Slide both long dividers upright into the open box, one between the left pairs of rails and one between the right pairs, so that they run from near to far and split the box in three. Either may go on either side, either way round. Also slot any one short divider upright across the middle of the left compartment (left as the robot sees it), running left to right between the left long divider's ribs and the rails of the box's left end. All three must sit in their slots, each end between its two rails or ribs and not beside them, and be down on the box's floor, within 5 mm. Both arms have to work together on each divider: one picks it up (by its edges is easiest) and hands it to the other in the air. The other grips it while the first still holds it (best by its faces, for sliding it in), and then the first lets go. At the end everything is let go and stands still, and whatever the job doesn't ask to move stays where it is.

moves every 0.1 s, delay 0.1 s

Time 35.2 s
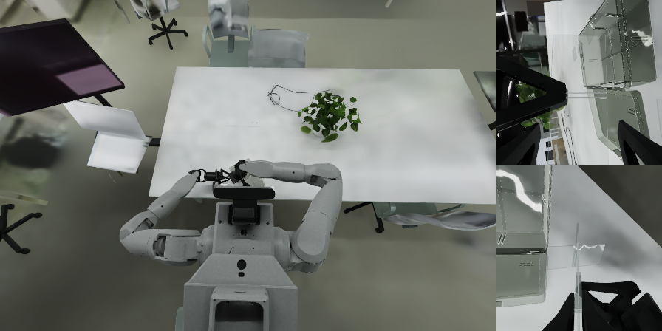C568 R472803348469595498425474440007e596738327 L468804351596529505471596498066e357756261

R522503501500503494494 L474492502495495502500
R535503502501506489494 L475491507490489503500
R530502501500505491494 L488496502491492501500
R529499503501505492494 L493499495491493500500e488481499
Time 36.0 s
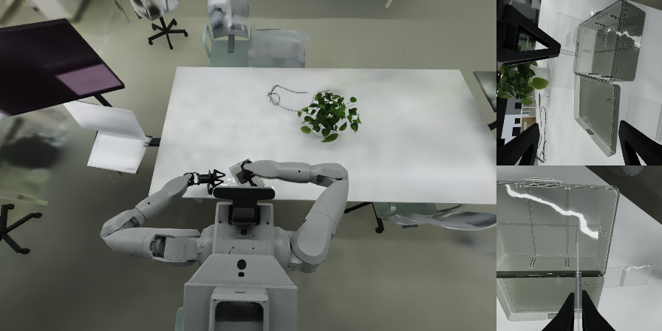C568 R492803349492600504413495450007e602735325 L457801354592534519473591468066e348742261

R525506496499504492494 L496505496492493500500
R520502500500503494494 L497507493493494501500
R511499501500502497494e505506493 L497506495496496501500
R504501500e502511492 L498507495493495501500
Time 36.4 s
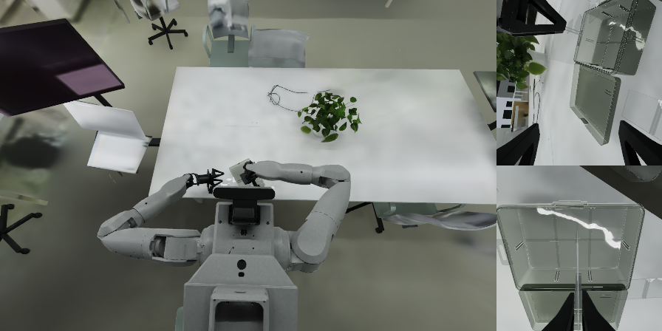C568 R499804349500600504411502454007e604736323 L457802352591536523475588461066e347740260

R498505495 L499509496490492500500
R499509492 L499510494490491500500
R500505496 L499508494494495500500
R500503498 L499508494494496501500
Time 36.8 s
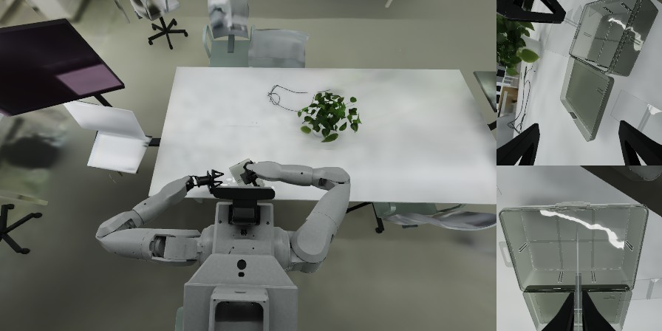C568 R499805348499600504411501454007e604738322 L456805351588539528480583448066e346739259

R499504498 L499508496493494501500
R499505498 L500508495492493500500
R499506497 L500509493491493500500
R499504497 L499507494494496501500
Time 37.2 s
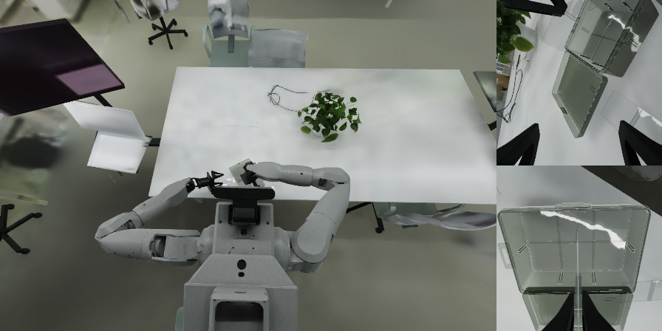C568 R499806348500600504411501454007e604739321 L456807351586541531484578439066e346739258

R499502498e500505496 L499503496
Re501505497 L499502499
R501502498 L499502499
L499502499
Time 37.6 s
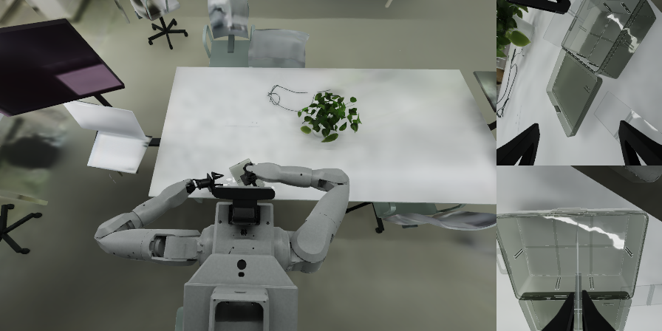C568 R498808346500600503411501454007e604740321 L456807350585542531485577438066e346739257

L499502499
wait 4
R497499503500499501493
R495499505500498501493
R495500504
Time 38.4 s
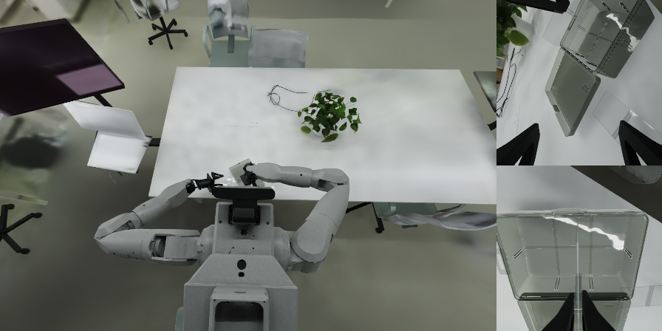C568 R498808347499600503412501453007e603740321 L456808350585542531485576437066e346739257

R495502500
R496503498
R497506497
R497507496
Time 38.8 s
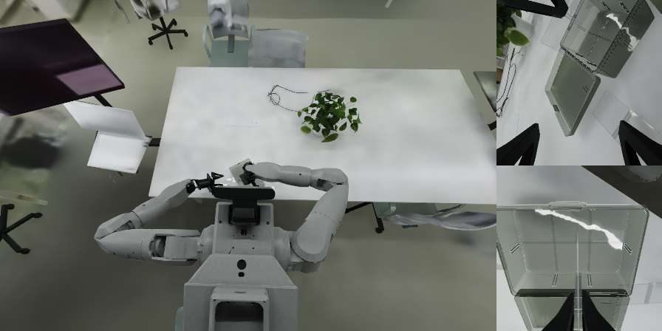C568 R497808348499600504412501453007e602741321 L456808350585543531485576437066e346739257

R498506496
R498504497
R499502499
hold
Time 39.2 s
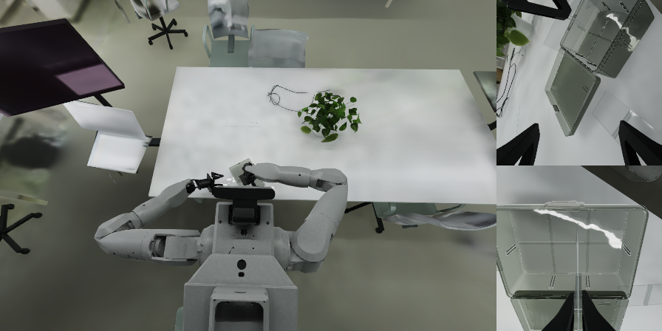C568 R496810347498600503412500453007e602742321 L456808350585543531485576437066e346739257

R499501498
R499501498
R499501499
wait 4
R500503498
R500505496
R500506494
R500504495
R500504496
R500504496
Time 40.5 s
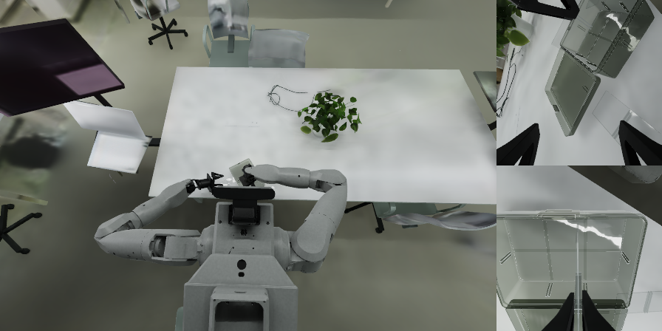C568 R496812346499600503412500453007e602743320 L456808350585543531485576437066e346739257

R500505495
R499505497498500499493
R497506500497500499493
R497504502e493506500
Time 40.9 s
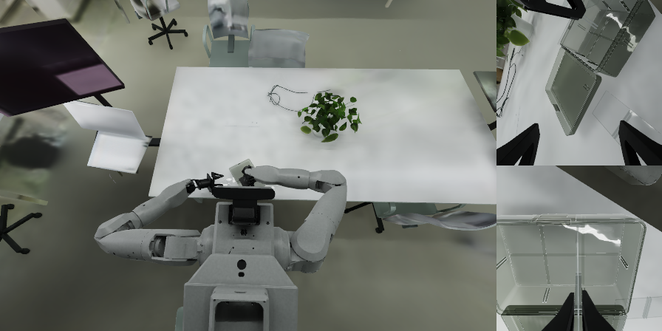C568 R496814344499600501411500453007e601744320 L456808350585543531485576437066e346739257

R498504501e495507498
R498506499
R499504500
hold
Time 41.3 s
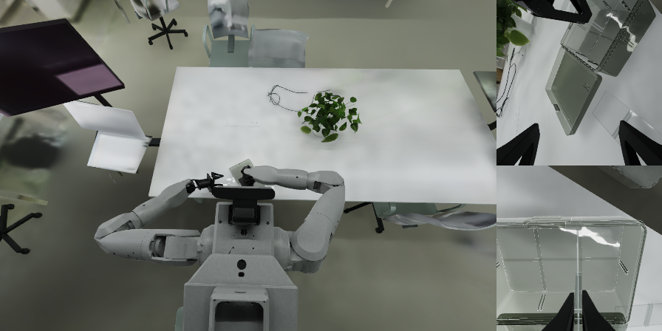C568 R495816344500600500412500453007e600746319 L456808350585543531485576437066e346739257

hold
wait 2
R500501500
R500502499500499499493
R500503498
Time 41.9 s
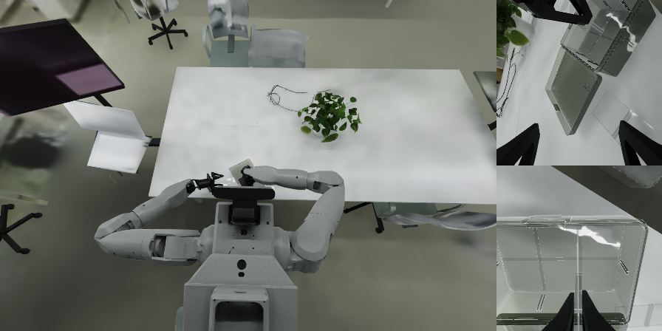C568 R495816344500600500412500453007e600746319 L456808350585543531485576437066e346739257

R499503499
R499503500
R499503500
R498502499
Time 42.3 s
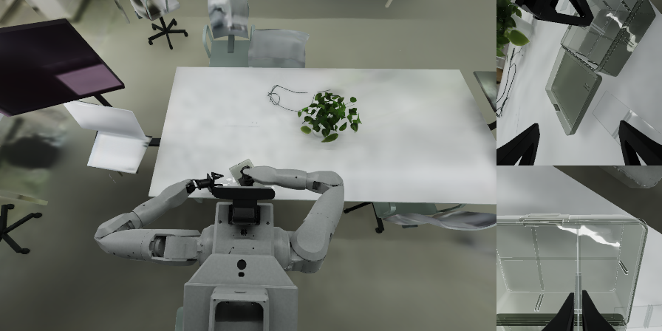C568 R495817344500600501412500453007e599746320 L456808350585543531485576437066e346739257

R497502498
R499502499
R500502499
hold
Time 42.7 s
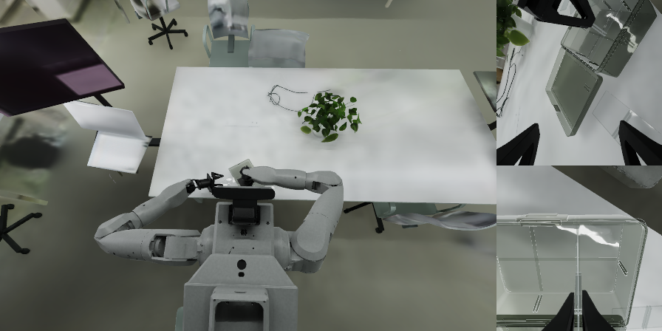C568 R494817344500600501412500452007e598747319 L456808350585543531485576437066e346739257

hold
R501504500
R501506500500500501493
R501508500499500502493
R501509500
R502509500
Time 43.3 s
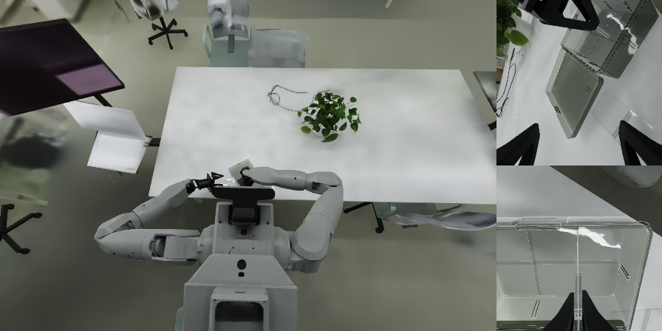C568 R493820344498600500412498452007e598748319 L456808350585543531485576437066e346739257

R501508501499500501493
R501507500
R502507501499500501493
R502506501
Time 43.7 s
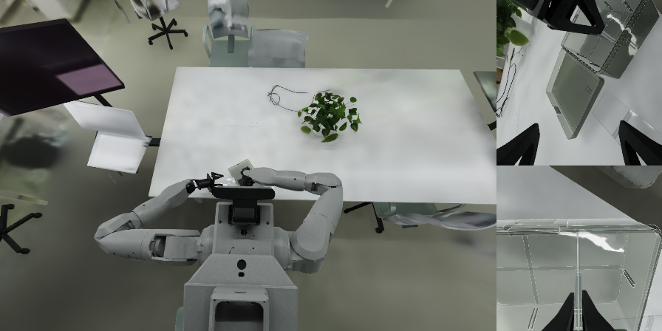C568 R493823344497600499412496452007e598749318 L456808350585543531485576437066e346739257

R501506501
R501504500
R501502500
hold
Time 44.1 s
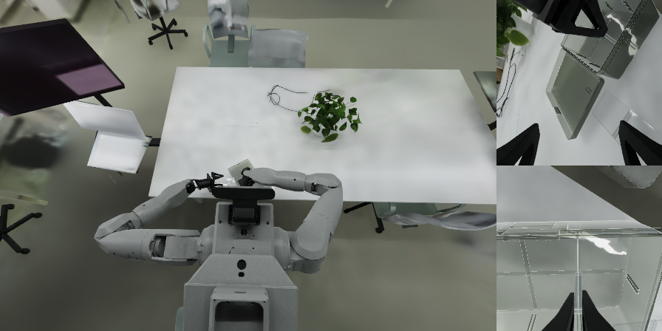C568 R493824344496600499412496452007e598750317 L456808350585543531485576437066e346739257

hold
R501500500500500500519 L500503503494495500500
R500499500500500500519 L500505505488489500500
R500487500500500500517 L502506504485486499500
R500475501 L503506501486487499500
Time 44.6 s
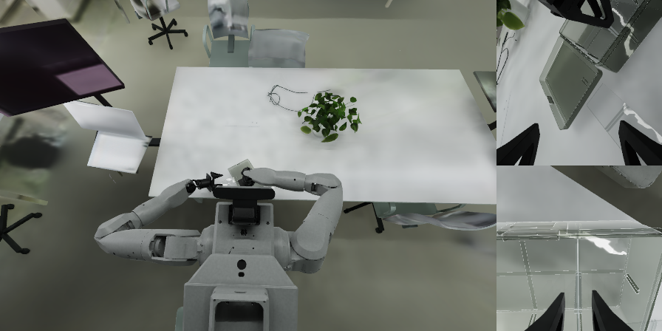C568 R494824343497600498412496452024e599749318 L455810352580548536492567426066e346739257

R500467502 L503508500485487500500
R500464507 L502508500485487500500
R500477505 L503507500486487499500
R501491502 L502507500486487499500
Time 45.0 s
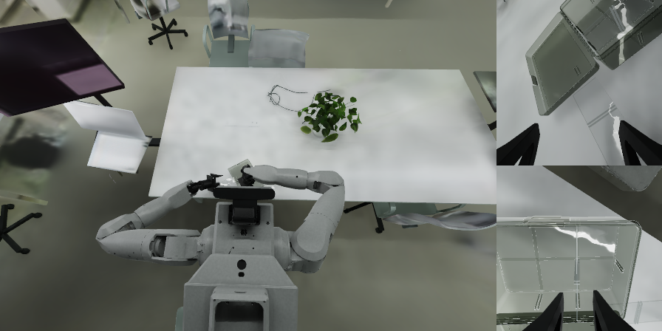C568 R493812344496600498413496451025e600745320 L455814352572557539507550414066e347741257

L502509498485487500500
L503508499485487500500
L503507499485487499500
L503507499485487499500
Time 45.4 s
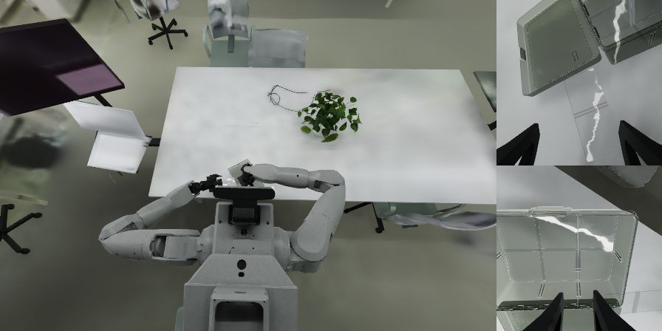C568 R493812345496600499413496451025e600744320 L454818352564566539524530408066e348744256

L503508499485487499500
L503508499486487499500
L503507500486487499500
L503508499485487500500e513519496
